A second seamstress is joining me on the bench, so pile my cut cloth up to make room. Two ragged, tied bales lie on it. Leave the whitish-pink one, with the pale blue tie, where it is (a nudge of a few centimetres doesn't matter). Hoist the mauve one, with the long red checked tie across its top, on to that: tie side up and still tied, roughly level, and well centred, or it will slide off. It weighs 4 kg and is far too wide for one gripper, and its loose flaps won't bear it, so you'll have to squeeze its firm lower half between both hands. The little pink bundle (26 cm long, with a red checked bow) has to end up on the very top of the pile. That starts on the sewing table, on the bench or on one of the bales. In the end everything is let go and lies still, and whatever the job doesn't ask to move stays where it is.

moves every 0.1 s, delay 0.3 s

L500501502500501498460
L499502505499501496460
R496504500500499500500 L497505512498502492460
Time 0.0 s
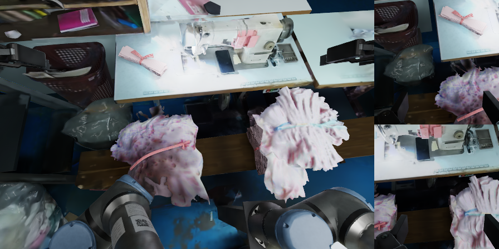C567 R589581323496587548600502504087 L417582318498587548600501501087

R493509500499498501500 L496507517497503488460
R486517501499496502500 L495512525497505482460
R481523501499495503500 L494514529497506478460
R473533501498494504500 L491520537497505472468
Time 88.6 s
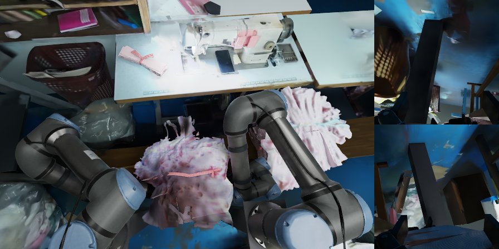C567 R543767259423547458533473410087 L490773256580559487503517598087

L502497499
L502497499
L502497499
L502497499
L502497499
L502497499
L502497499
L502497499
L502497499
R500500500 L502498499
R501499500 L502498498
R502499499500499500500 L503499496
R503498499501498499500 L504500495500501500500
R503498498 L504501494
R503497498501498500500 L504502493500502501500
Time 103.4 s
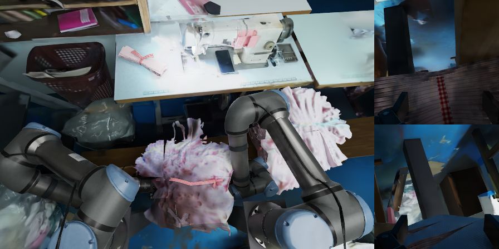C567 R543770258421542455535470411087 L486761270588548505503483599087

L500495500500500498500
L499496500
L500496500500500498500
L500497499
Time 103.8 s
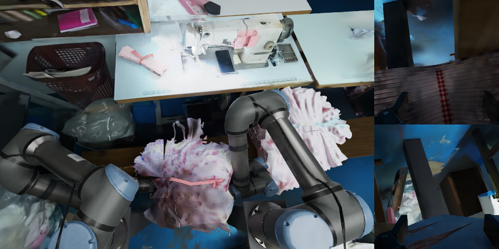C567 R543770258421542455535470411087 L486758270589546505503484599087

L500497499
L500497499500500499500
L501496500
L501496500500501498500
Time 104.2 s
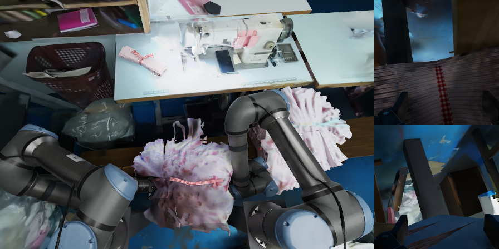C567 R543770258421542455535470411087 L485757270590544505502484599087

L501497500
L501497500
L501497500
L501496500500500499500
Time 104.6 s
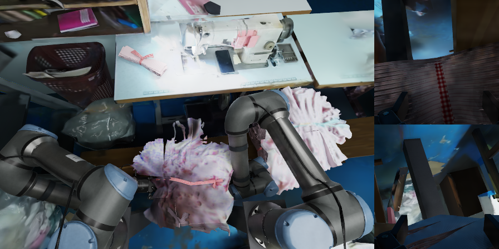C567 R543770258421542455535470411087 L485756270590543505503483599087

L501496499
L501497499
L502497499499500499500
L502497499
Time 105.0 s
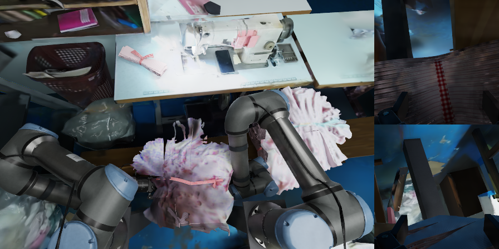C567 R543770258421542455535470411087 L485755270590542505503483599087

L502497499
L501498499
L501498499
L501498499
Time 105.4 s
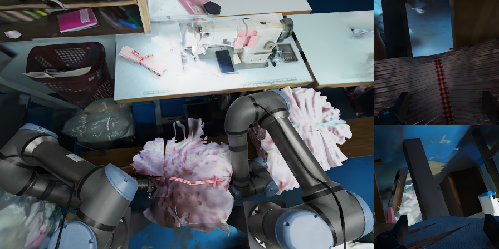C567 R543770258421542455535470411087 L485754270591542505503483599087

L501499500
L501499500
hold
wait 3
L500499500
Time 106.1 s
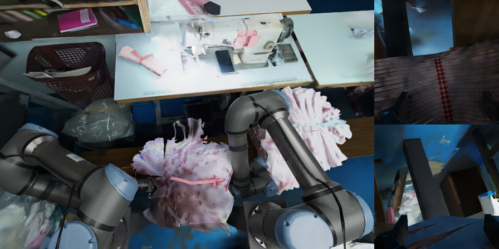C567 R543770258421542455535470411087 L486754270591541504503484599087

L501498500
L501498500
L501498500
L500498500
L500497500500500501500
L500497500
L500497500500500502500
L500498500
